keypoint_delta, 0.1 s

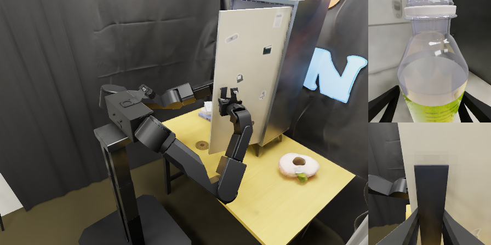R 186 531 972, -35 0 94, 94 1 35, 29. L 397 610 1295, 97 16 17, 17 1 -99, 76. Base. Camera 1035, 0 56 83, 100 0 0

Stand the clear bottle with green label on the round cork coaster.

R500500500527500511472500490 L501501498498499508502500491
